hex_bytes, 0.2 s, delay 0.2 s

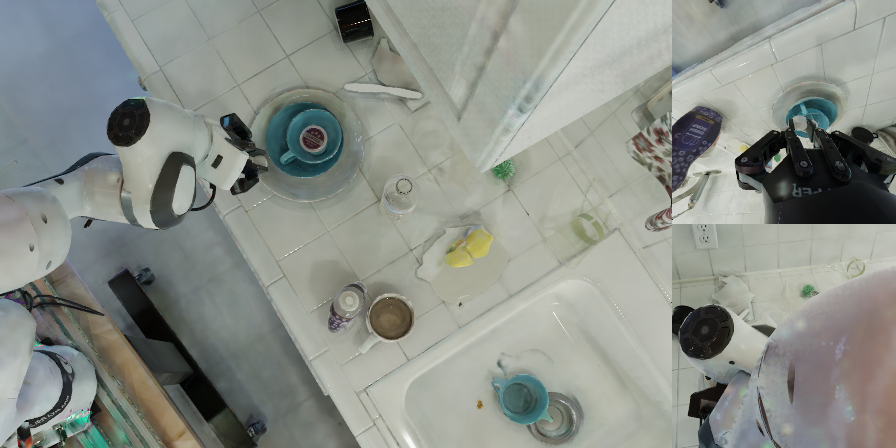R -134 1326 346, 42 90 8, -16 -1 99, 25. Camera 1470, 0 98 18, 100 0 0

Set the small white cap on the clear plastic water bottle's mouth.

56A72A7BA800800800FFF
